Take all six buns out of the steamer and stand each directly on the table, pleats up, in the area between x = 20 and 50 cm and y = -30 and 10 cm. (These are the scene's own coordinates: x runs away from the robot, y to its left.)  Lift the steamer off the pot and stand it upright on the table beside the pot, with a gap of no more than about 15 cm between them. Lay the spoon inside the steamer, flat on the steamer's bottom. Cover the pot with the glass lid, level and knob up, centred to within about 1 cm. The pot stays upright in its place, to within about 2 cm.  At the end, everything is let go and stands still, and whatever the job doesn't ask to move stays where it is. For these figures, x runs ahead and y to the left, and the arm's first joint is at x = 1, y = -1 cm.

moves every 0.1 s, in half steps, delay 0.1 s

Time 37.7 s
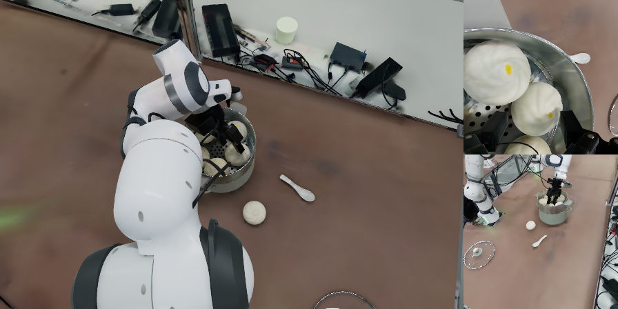C568 R496691335542585467567447448064e475589247

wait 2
R504504496
R507512493
R511518489
R513522487
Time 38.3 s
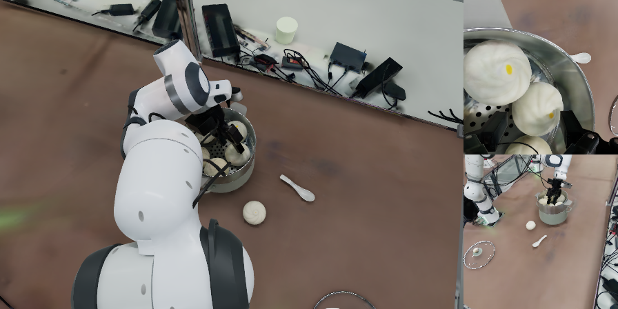C568 R496692335541585467567447448064e475589247

R511522487
R511518487
R509514489
R507510491
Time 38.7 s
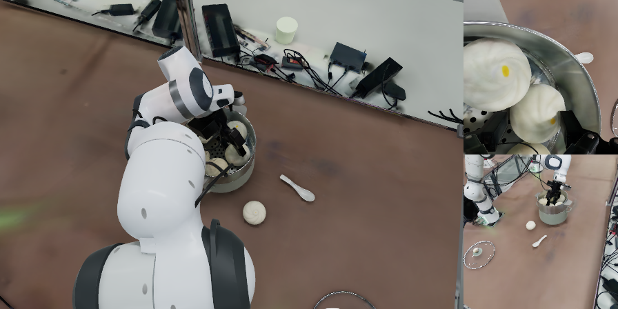C568 R498695333541585467567447448064e476589247

R507506491
R509502489
R511500487
R513500485
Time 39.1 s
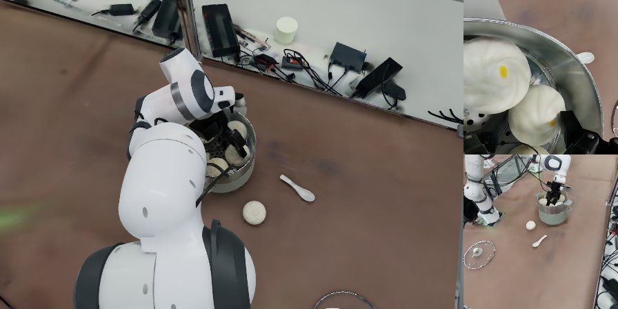C568 R498696333541585467567447448064e476589247

R515498483
R518496481
R515494483
R511494485
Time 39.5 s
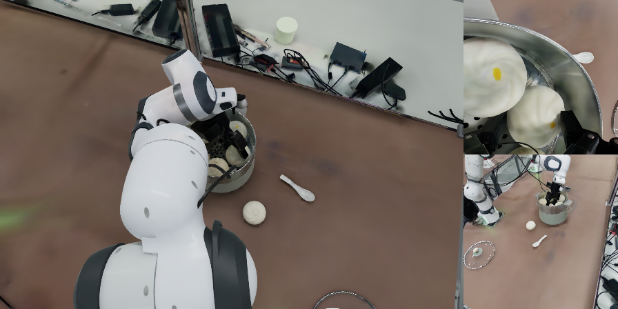C568 R499697332541585467567447448064e476588246

R509494487
R507496489
R507496491
R507494493
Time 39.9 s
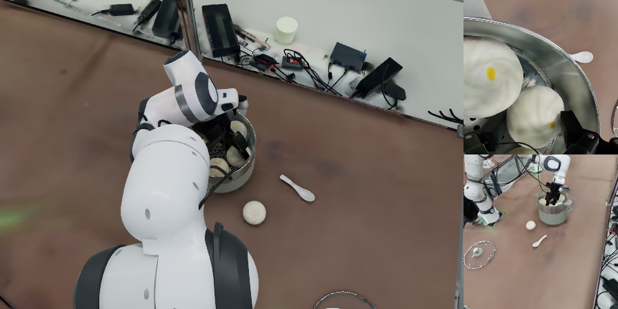C568 R500697331540585467567448447064e476588246

R506494495
R506496497
R504496500
R504498502
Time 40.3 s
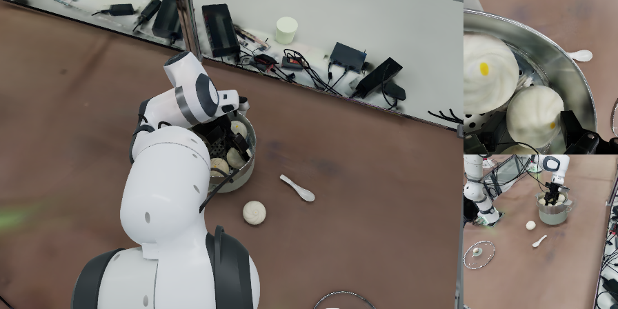C568 R500696330540585467567448447064e477587245

R504498504
R502498504
R500500504
hold
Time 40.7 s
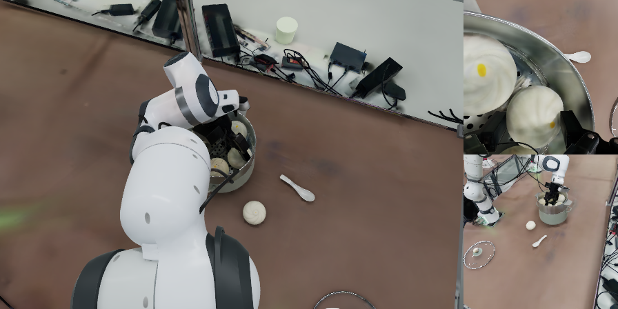C568 R501696330541585467567447448064e477586244

hold
hold
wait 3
R502500502500500500460
R502500502500500500460
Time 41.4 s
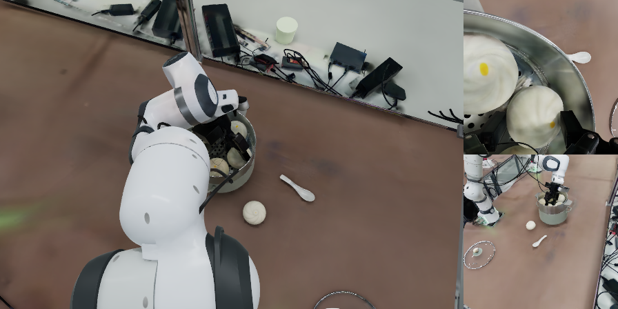C568 R501696330541585467567447448064e477586244

R502500502500500500460
R500500502500500500460
R500500502500500500460
R500500502500500500460
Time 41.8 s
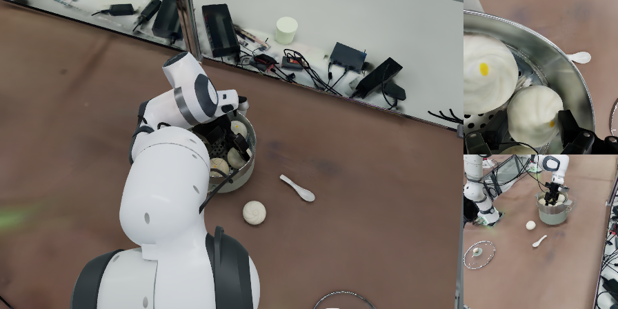C568 R501696330541585467567447448059e477586244

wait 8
R500498502
R500496502
R498492502
R498492502
R496490502
R496488500
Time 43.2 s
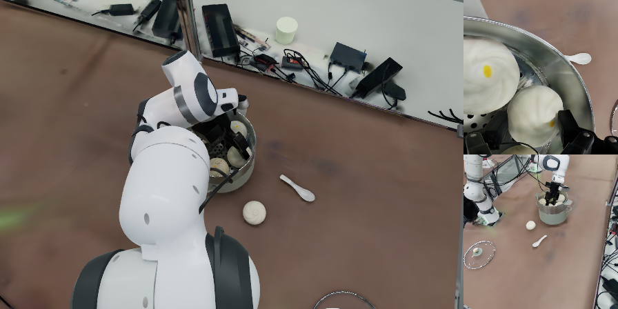C568 R500695331541585468567448448059e477586244

R496486500
R496484498
R497486494
R497488492
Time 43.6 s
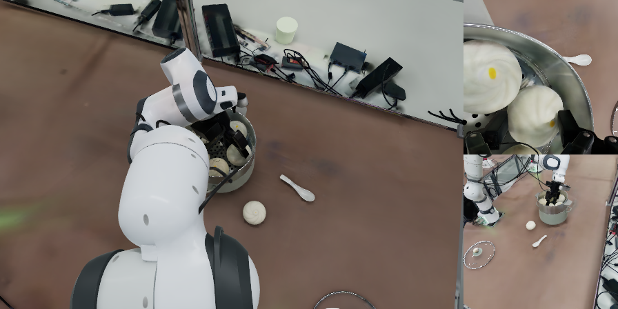C568 R500694332541586469568448447059e477586244

R499492490
R499494490
R499494490
R499494490
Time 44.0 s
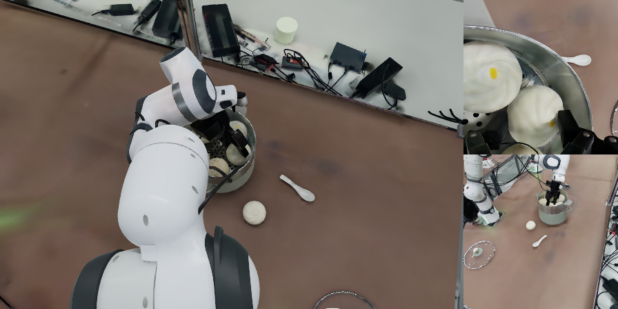C568 R500694332541586469568448447058e477586244

R499494492
R498496496
hold
hold
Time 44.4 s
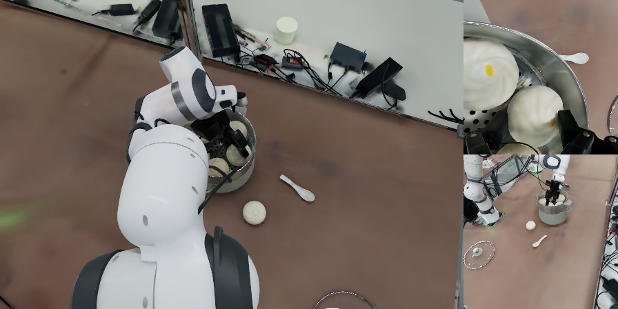C568 R500693331542585467567447448058e477586244

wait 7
R496494502
R494486503
R485466509
R481450512
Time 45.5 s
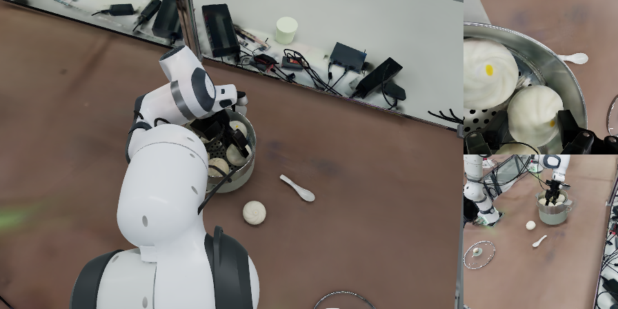C568 R500692332542585467567447448058e476586244

R468424521
R462404529
R454382520
R453370512500496502490
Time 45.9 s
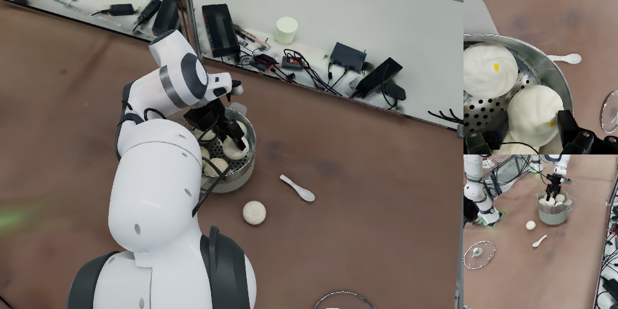C568 R496681334543584467567446449058e475586244

R466392479500492504490
R478418448502488504490
R494442421502486502490
R506462396502486500490
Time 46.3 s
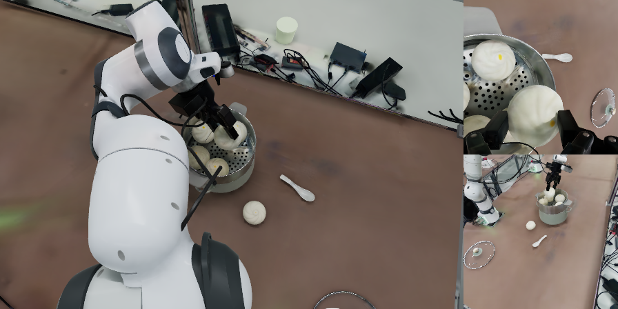C568 R491665334543585468569447451058e475584240

R516476383502484498490
R520486379502482498490
R517496409504484498490
R517506411506484498490
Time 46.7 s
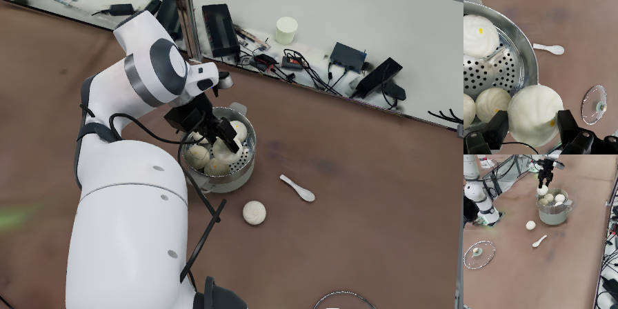C568 R492660320544584469572446456058e477575228

R519512411506482498490
R522516401506480498490
R518514421506484498490
R517518419506484498490
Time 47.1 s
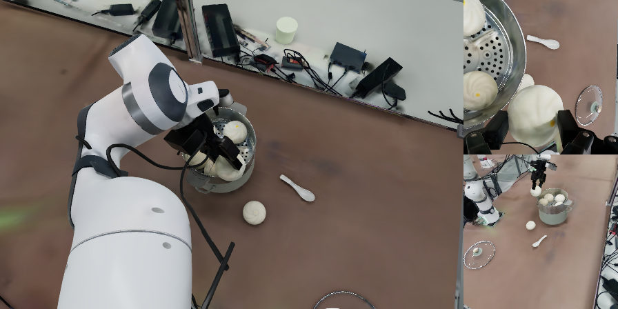C568 R493660308546584471574445460058e480570216

R519524415506482498490
R520532407506480497490
R516528427508484499490
R516534425508482499490
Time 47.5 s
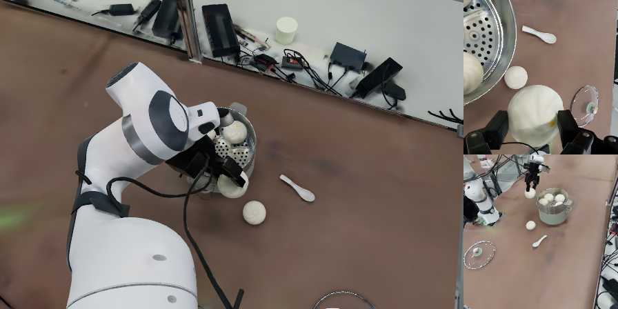C568 R495663298549583473575444465058e482568205

R516540423508482499490
R519550415508480499490
R516542433506484498490
R514548433508484499490
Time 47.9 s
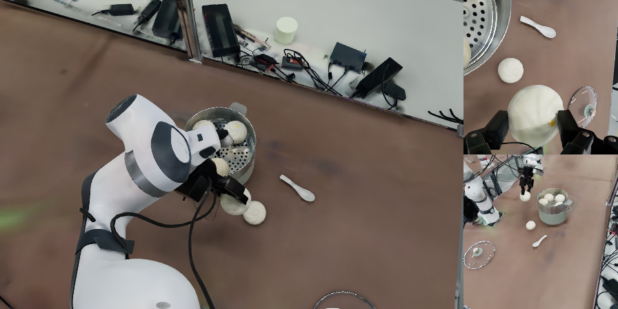C568 R497668288551583476577444470058e485566196

R513554435508484499490
R516566431508482499490
R513554443508486499490
R511560445508486499490
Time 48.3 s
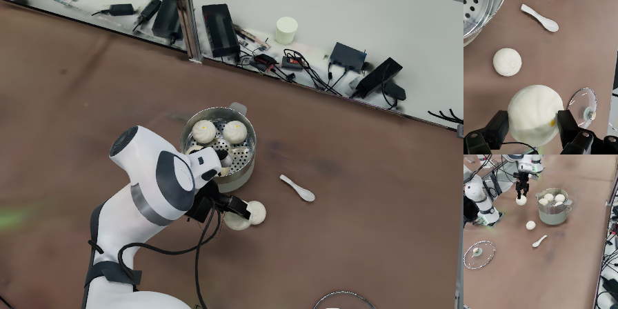C568 R499675279554582479578443476058e487566189

R510566449510486499490
R510578447510484499490
R508564456510488499490
R505570458508488499490
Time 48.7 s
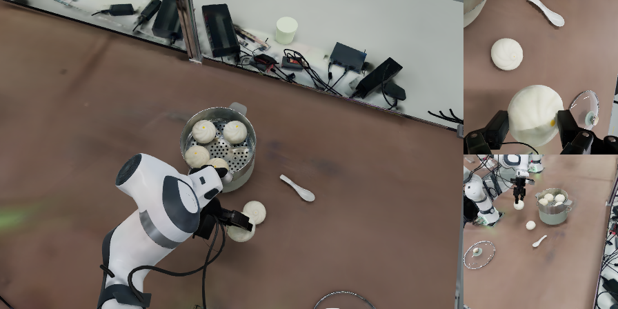C568 R501685272556581482579442481058e488567185

R503574464508486499490
R503586464508484499490
R502572470508488499490
R500580474506488498490
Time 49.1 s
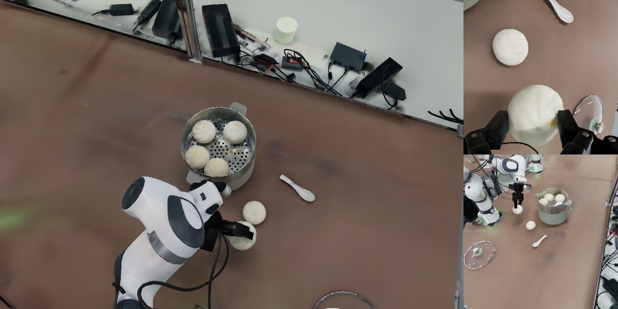C568 R502695268558581486579441486058e488567185

R500586480506488498490
R499600484504488498490
R499586486504492498490
R499592486502492498490
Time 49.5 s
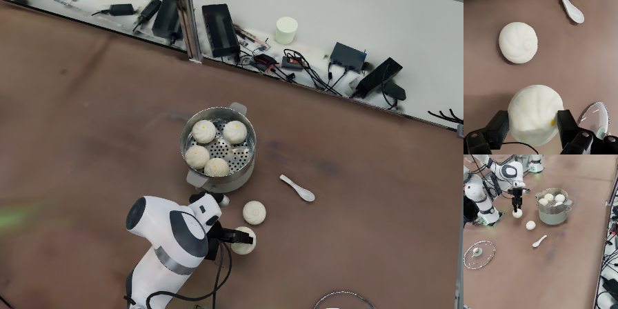C568 R502705265559580491579440490057e487566188

R499596488502492498490
R499580490502494500490
R509578487
R519572488
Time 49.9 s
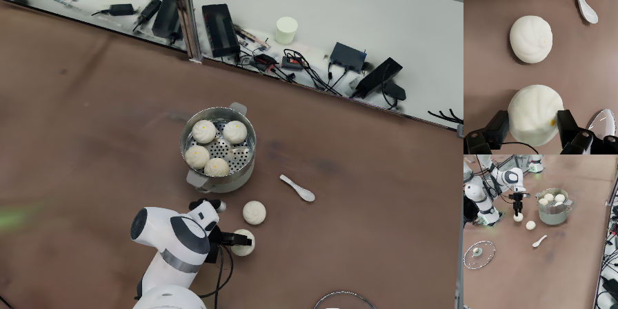C568 R502715264562578494578438494057e484567198

R523562492
R521556492
R515546491
R510536495
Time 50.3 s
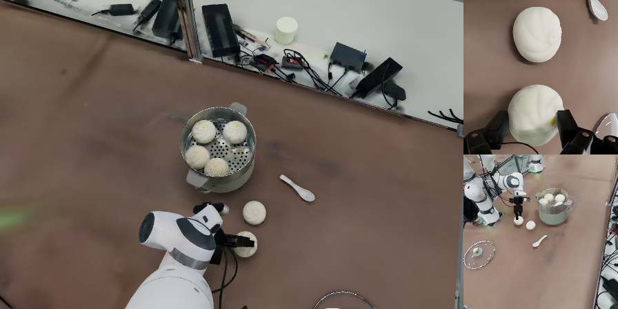C568 R505722263562578494578437496057e482568206

R506526497504502504514
R504520498504502504507
R502516498504502504507
R502514496504504504506
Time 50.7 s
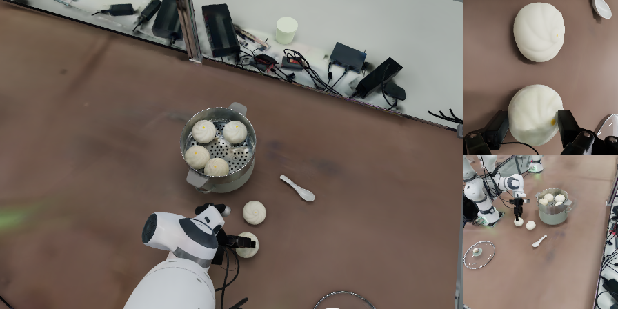C568 R506724263563578494578437496062e482568209

R502514496504504504500
R502516496504504504500
R502514494504502504500
R501512492
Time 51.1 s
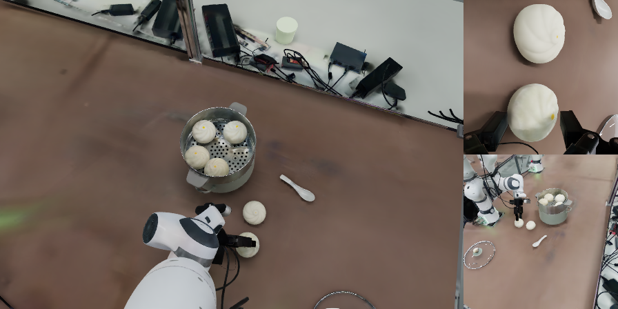C568 R506725264562578494578438495064e482568209

R501508492
R499502492
R498498494
R486472499
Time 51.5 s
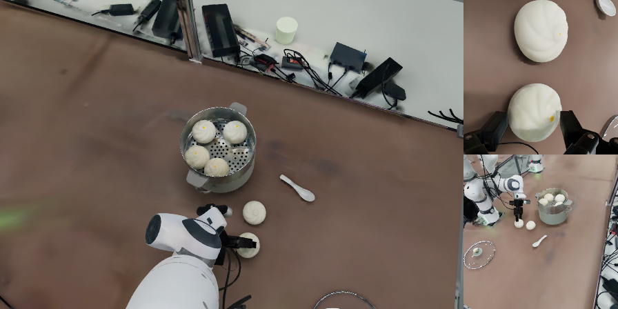C568 R506726263561579494579439494064e482569210

R472444502
R463406515507504509500
R456368524513508517500
R461350537522512528500
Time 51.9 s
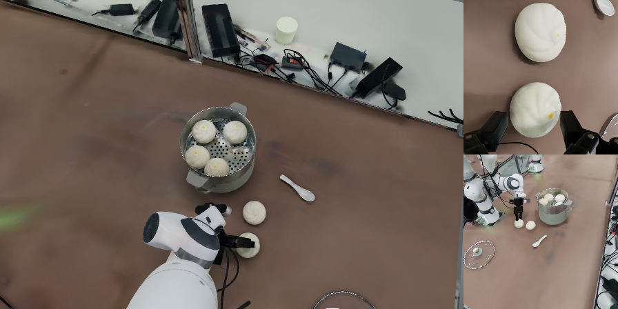C568 R504723264559580494580440491064e483568205

R469346540525514534500
R475358534527516540500
R480376526526516544500
R476392522524518546500
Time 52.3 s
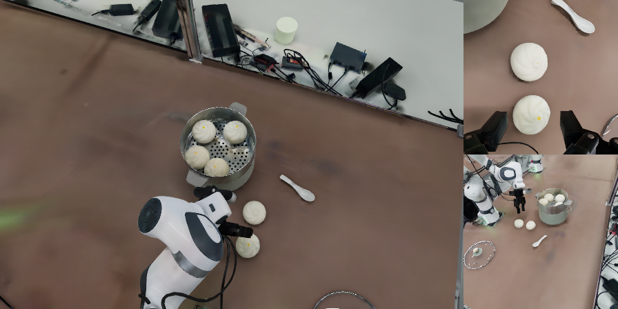C568 R501703274547588501586455477064e490567183

R474400522522518548500
R470404528520518548500
R469402538520518550500
R468400548518518550500e551530442
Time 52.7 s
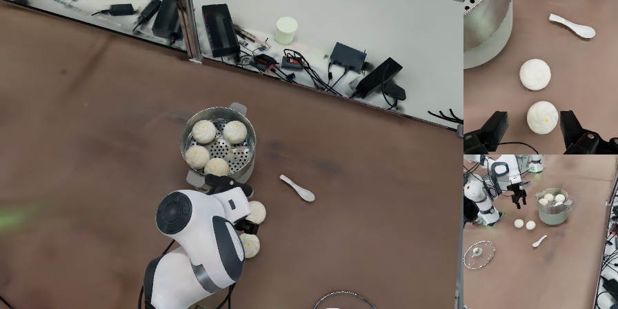C568 R500690279528595510590477463064e497571167

R466400553518516550500e551526460
R459404559516516551500
R451406560516514553500
R448408566514514555500
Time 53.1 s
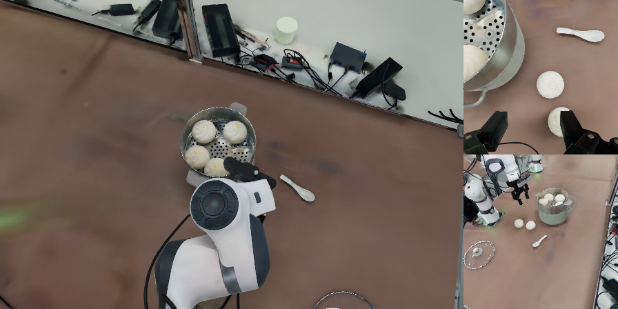C568 R500678288509598518587501450064e502574161

R448410570514514555500
R448412576514514555500
R447414580514512555500
R445418582512512555500
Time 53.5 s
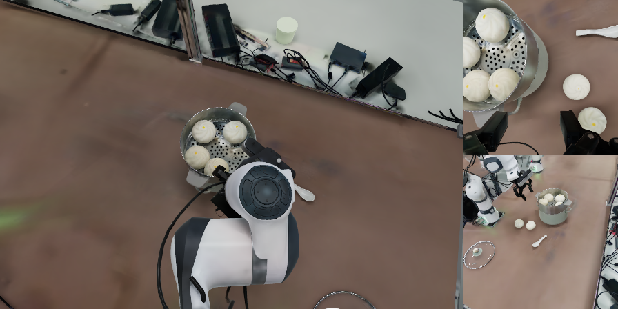C568 R498667298488596526577525442064e507575163

R447420586510512555500
R455442565505506539500
R462462545502498524500
R464478527499494512500
